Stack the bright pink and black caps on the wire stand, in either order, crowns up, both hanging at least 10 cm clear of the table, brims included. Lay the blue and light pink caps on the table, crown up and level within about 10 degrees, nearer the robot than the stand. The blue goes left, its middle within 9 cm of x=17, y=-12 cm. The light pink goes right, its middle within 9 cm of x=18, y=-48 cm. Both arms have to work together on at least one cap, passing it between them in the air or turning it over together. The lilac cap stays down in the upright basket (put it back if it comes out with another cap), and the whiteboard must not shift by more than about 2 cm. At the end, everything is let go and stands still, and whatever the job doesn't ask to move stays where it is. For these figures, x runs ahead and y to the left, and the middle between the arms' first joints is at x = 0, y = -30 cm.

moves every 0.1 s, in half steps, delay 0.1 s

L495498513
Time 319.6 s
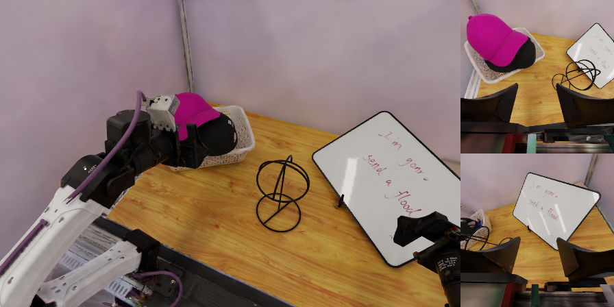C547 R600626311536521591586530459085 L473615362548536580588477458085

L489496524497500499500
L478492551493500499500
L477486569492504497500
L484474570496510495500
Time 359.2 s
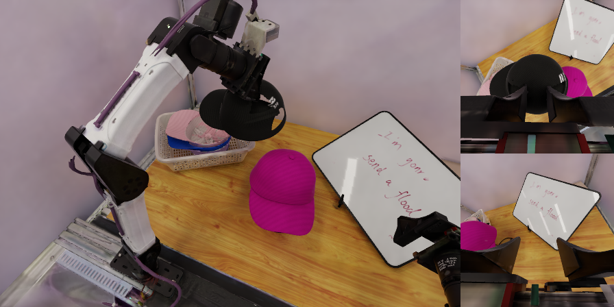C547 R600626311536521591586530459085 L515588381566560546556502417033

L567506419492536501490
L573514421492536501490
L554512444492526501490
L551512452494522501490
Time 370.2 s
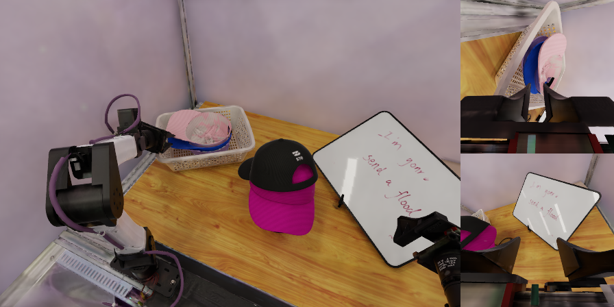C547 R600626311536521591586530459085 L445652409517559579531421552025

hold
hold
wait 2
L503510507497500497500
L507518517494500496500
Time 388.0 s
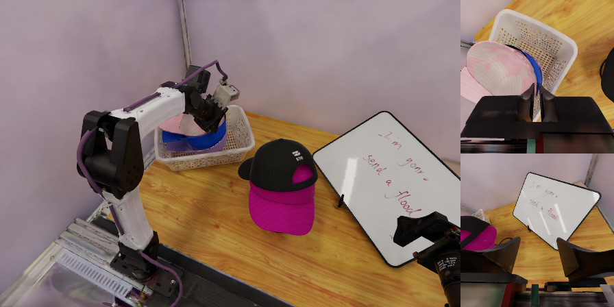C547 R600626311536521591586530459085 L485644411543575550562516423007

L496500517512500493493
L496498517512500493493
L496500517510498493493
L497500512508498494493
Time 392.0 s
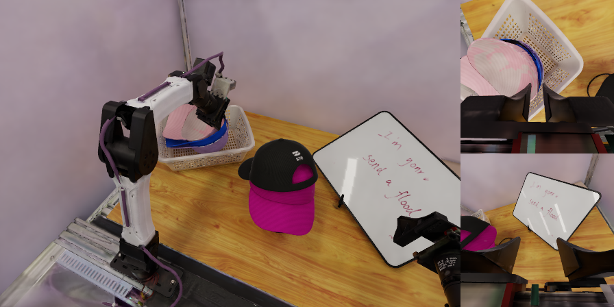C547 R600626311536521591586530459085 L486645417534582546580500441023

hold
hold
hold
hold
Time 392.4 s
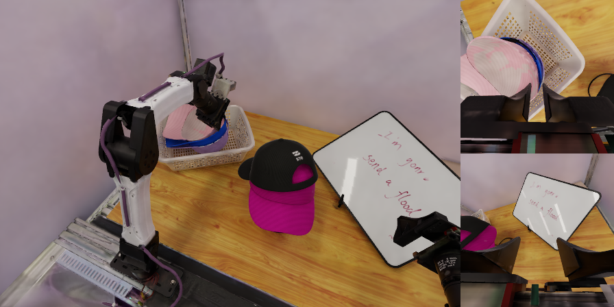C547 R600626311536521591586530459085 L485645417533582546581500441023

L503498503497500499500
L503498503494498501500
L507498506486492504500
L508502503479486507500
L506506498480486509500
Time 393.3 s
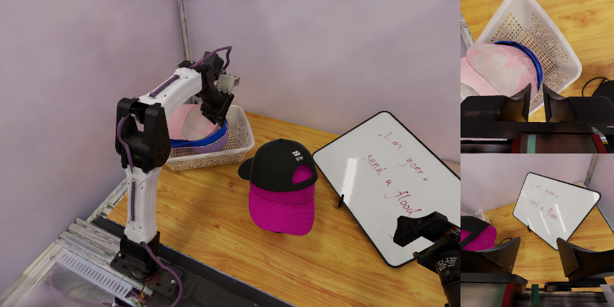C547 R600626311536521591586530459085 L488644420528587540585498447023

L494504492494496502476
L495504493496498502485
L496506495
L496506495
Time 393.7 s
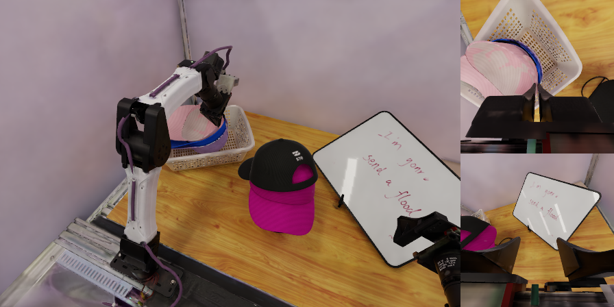C547 R600626311536521591586530459085 L487644419527588540585498447002

L496506495
L496506495
L496506495
L496506495
L496506495
L496506495
L496506495
L496506495
L496506495
L498506494
L498506494
L498506496
L498504496
L498504496
L499504498
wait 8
L499496498
L501490497
L503472497
L506452498
L508428499
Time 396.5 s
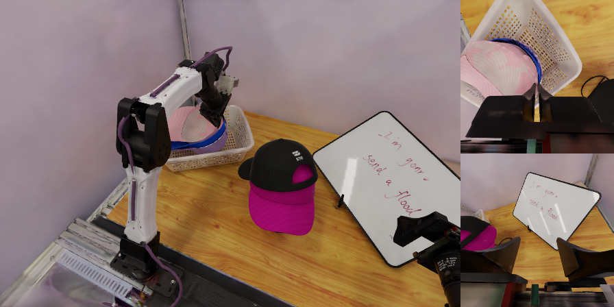C547 R600626311536521591586530459085 L487645418525590536586497448002

L511410500509502496498
L511390495519504494498
L513376494530506489498
L514364492540508487498
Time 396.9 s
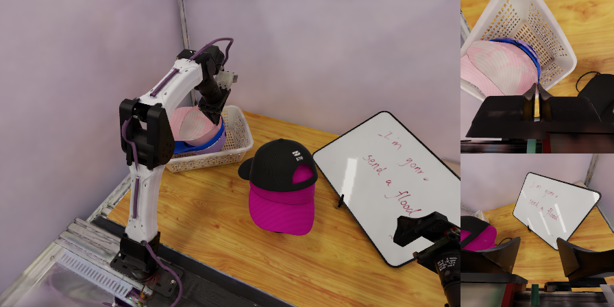C547 R600626311536521591586530459085 L486639415523591533587495451002

L515344489549508483498
L516352497548508484498
L516368502546508485498
L518394512540508487498
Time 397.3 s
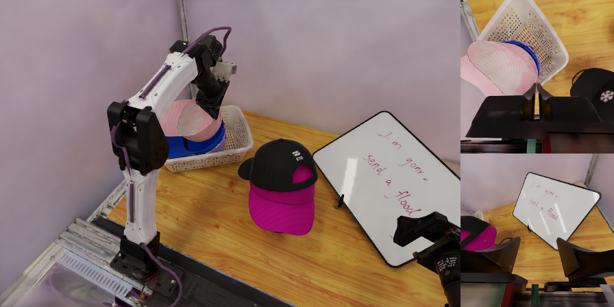C547 R600626311536521591586530459085 L486627411527587541587496451002

L517416519535508489498
L517422519533508490498
L515422520533508490498
L516422522535508489498
L516422522535510489498
L517422519533510490498
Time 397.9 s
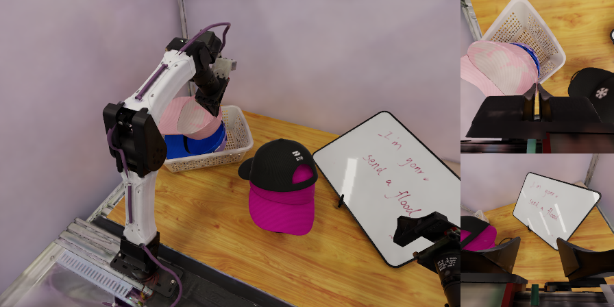C547 R600626311536521591586530459085 L486626411527587542587496451002

L515428520533508490498
L513444520527508493498
L511464521520506496498
L507488521510504498498
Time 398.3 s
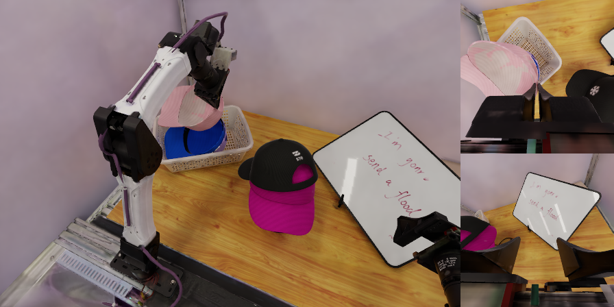C547 R600626311536521591586530459085 L488616412532579552586499448002

L504504515
L504508509
L503510507
L502510506
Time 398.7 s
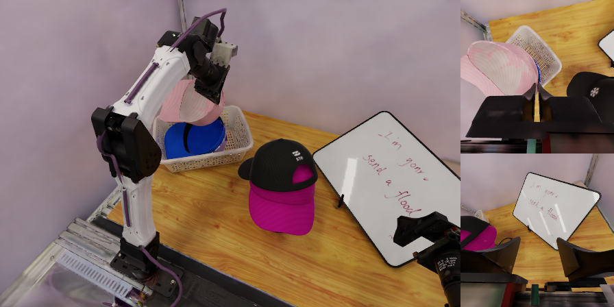C547 R600626311536521591586530459085 L488615413533578554585501447002

L502510504
L501510502
L499508498
L498504496
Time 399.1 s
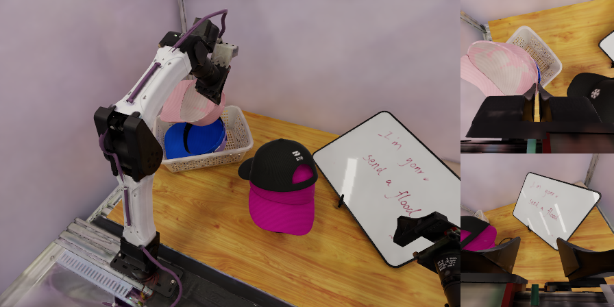C547 R600626311536521591586530459085 L489616414532578553585500447002

hold
hold
hold
hold
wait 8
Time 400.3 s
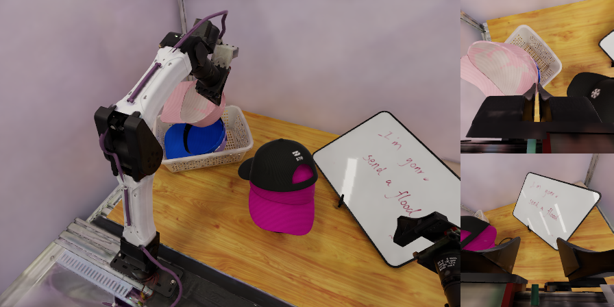C547 R600626311536521591586530459085 L489617414533579552585500447002

hold
L499496498
R492498501502498499470 L498492494498496496498
R486496502502498499470 L496486491497494493498
R466492506506494498478 L496472480490488482498
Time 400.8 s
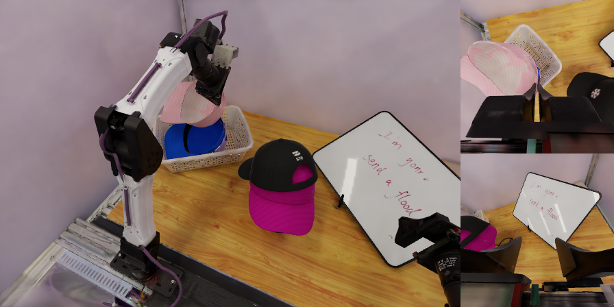C547 R599626311535521591587530460057 L489617413533579552585499448002

R453488507509494496500 L493458468484484474498
R447484508513496494500 L489442459482478464498
R449486507513498494500 L486426456482474458498
R456488508514504496500 L489422450481474456498
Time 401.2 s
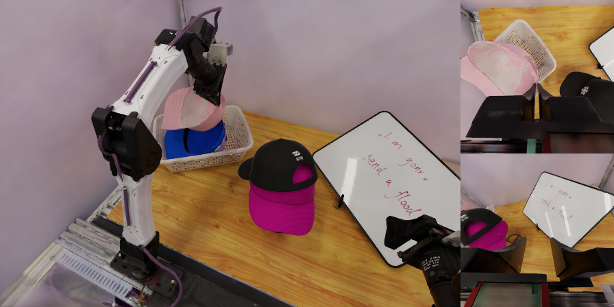C547 R587623313524516596592529472056 L487614410538579548589484456002

R458488509514506496500 L492418447480474454498
R458486509515506496500 L495422448478474453498
R461486510515506496500 L497428447476476454498
R462488512514506496500 L498434449473476453498
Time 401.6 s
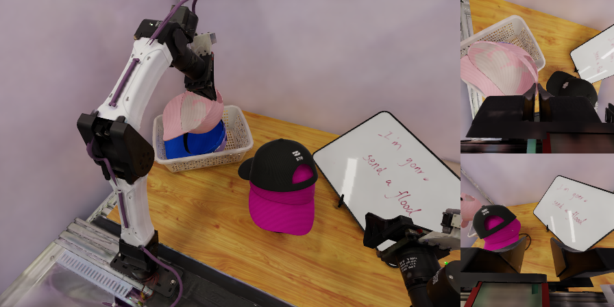C547 R575620314517508598594529481056 L485605404547575547588463471002

R460488513513506494500 L498436451473476453498
R456488514514506492500 L501438452471478454498
R454488515514504492500 L502440454471478454498
R454488515514504492500 L503446457469480454498
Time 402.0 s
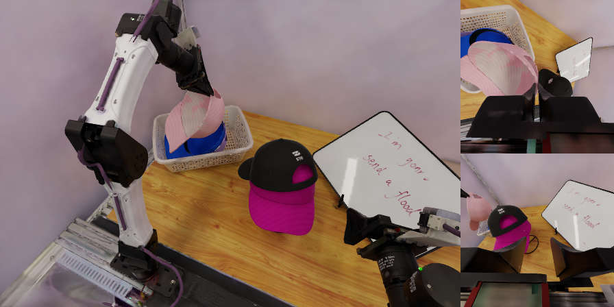C547 R565618316512502599595528488056 L484598399556570544581443488002

R454484513517502493500 L505448461469480454498
R451482512517500493500 L506452463466482456498
R448482511517498493500 L508460464463482455498
R448480511517498493500 L509466466461484454498
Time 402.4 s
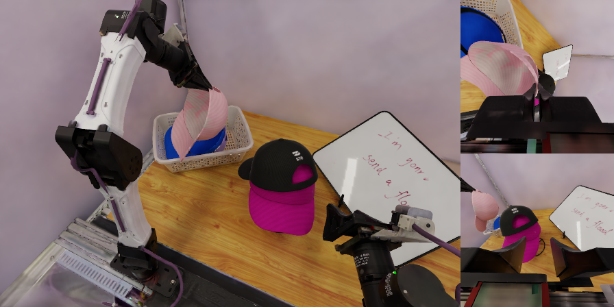C547 R555616318508495600597525494056 L484592395564564543569428505002

R446480512517498493500 L508470468461484454498
R446480510517496493500 L509464470462484453498
R444480511515496496500 L510460474465484454498
R443476509515494496500 L512458477467484453498
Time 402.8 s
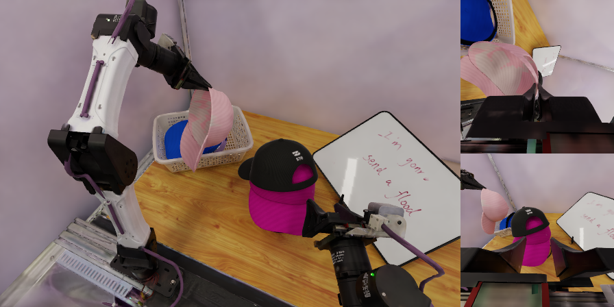C547 R543615321502489599598521500056 L484590391571559538553420526002

R443472509518494497500 L510456478467484453498
R441462510519492498500 L509458481466484451498
R439454511520492500500 L507456482466486451498
R435448511520492500500 L508456483466486451498
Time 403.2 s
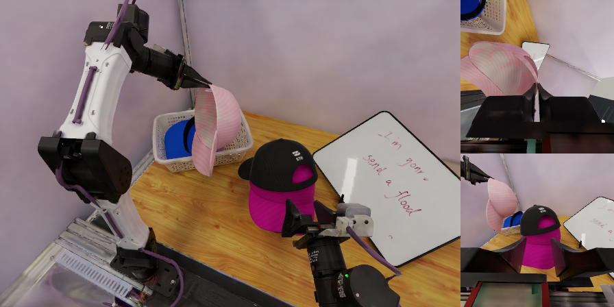C547 R534616323496484599599516506056 L484586388577551537534417544002

R435446511522490499500 L508454483466486451498
R434452509521490498500 L508456483467486453498
R439458509519490498500 L506458484468488457498
R448460505517490499500 L504460489475490463498
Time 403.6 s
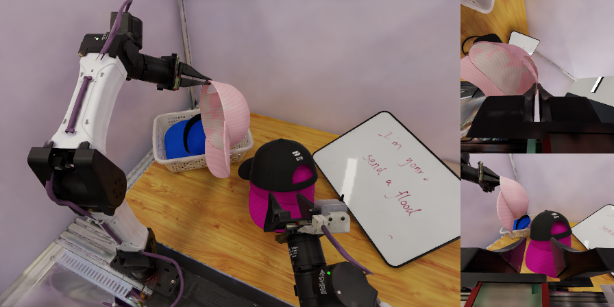C547 R524612325492478597598514511056 L485583386583542537514420559002

R454460505515490500500 L503464492479492467498
R462464503513490499500 L502472495481494471498
R464468502511490500500 L503476497483496475498
R466474502510490498500 L503478497484498478498
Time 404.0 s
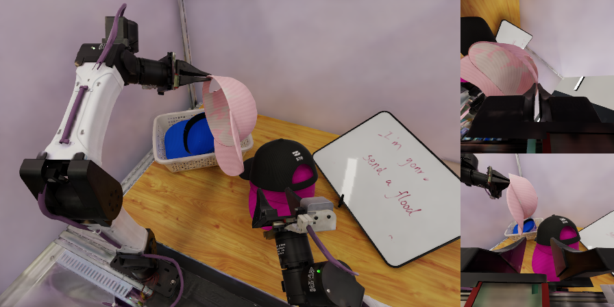C547 R519609326490473596598513514056 L485580384585536539501425566002

R466480502507492497500 L503480497488498481498
R470482502507492497500 L501484497489500485498
R472482501507492497500 L500486496489500485498
R472480501507492497500 L500484496491500484498
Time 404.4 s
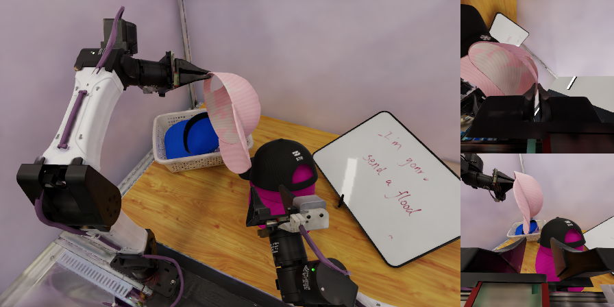C547 R516608326487471595598512517056 L485578384586533539496428569002

R472482501506492498500 L500488496489500485498
R476482500506494498500 L500488496493502488498
R482486499504494498500 L501488497496502491498
R487488499504496498500 L500492500497504493498
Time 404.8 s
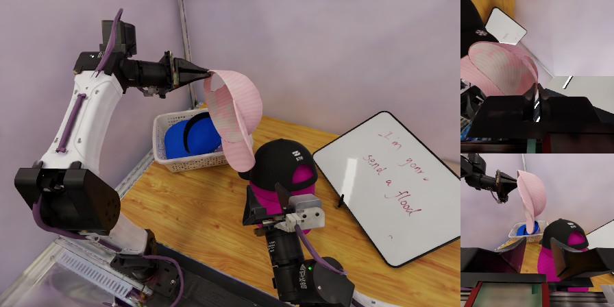C547 R514607326486470594598512518056 L485577384586530540492430571002

R487488499 L499494498497504493498
R487488499 L501494497498504494498
R488490498 L501496497498504494498
R491494499
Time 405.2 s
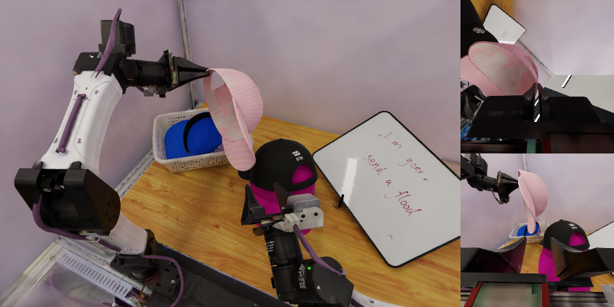C547 R513606326485469594597511519056 L485576383587529539491431571002

R496498500
hold
hold
L500504504
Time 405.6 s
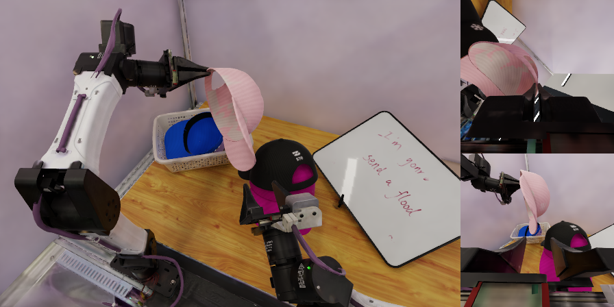C547 R512606326484468594597511520056 L485576383588528538491431572002

L500504504
L500504504
R498498510 L500502504
R496494517501498497500 L499502503
R491486534 L499502503
R486484548500496496500 L499502503
R488484558
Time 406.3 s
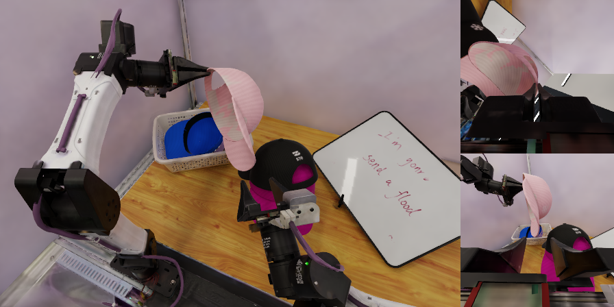C547 R511602329483467593597510521056 L485576383588528538491431572002

R486490554
R490500542
R491504534
R496504530
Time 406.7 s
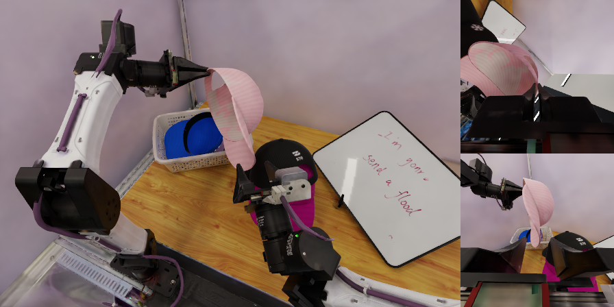C547 R508600336482467592597508522056 L485576383588528538491431572002

R497502529
R500500526
R501502523
R501502523
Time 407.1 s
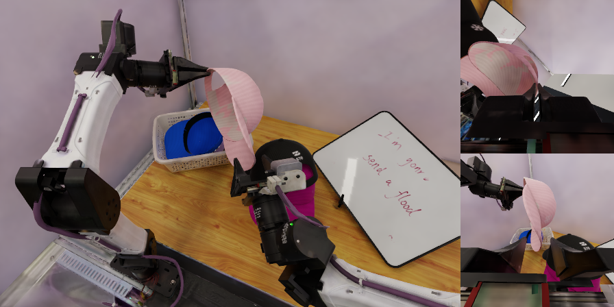C547 R507599339481467592597508523056 L485576383588528538491431572002

R502502525
R503502523498500501500
R505504517498500501484
R507506510498500501485
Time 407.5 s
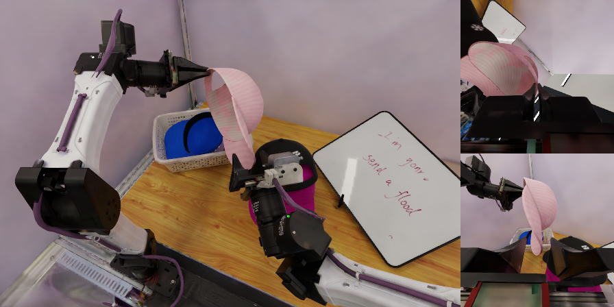C547 R507599341480467592597507523052 L485576383588528538491431572002

R508504508499500503488
R508504508
R508504508
R508504508
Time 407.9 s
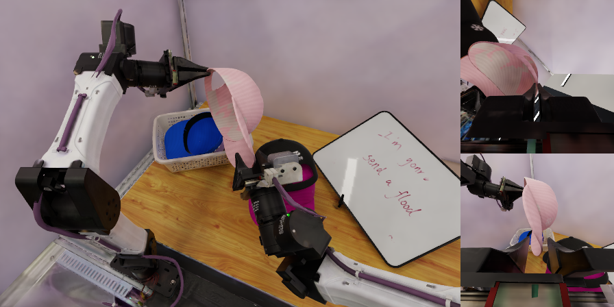C547 R507599342480467592597508524041 L485576383588528538491431572002

R504504505498502501460
R503504501498502501460
R502502499498500501473
R499500498500500500496
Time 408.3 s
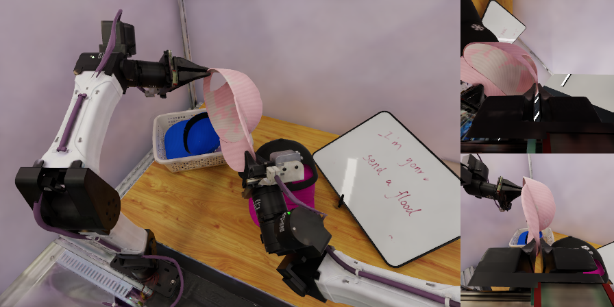C547 R508599342481467593597509523006 L485576383588528538491431572002

R502500499500500500495
R502500499500500500495
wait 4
L500500500500498500540
L500498500500498500540
L500500500500498500536
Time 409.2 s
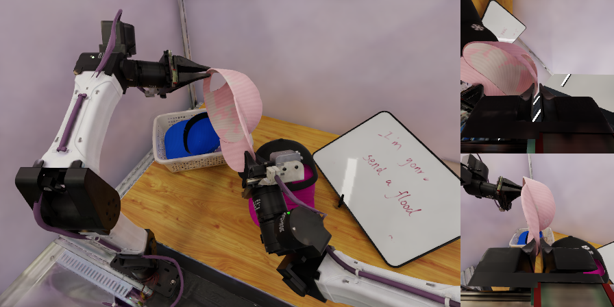C547 R507600342481468593597508523006 L485576383588528538491432573039

R501496497 L500500500501500502506
R501494497
R501494497
R501494497
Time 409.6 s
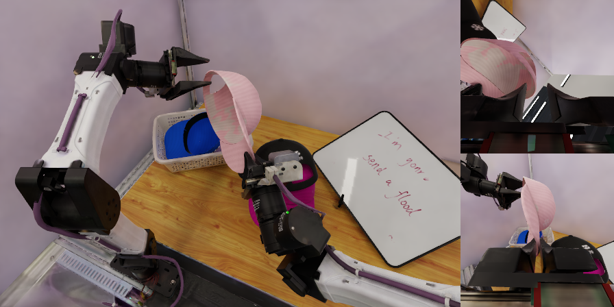C547 R507600342481469593597508523006 L485576384588528538490432573044

R501494497
R501494497
R501494497
L487496495
L474494490
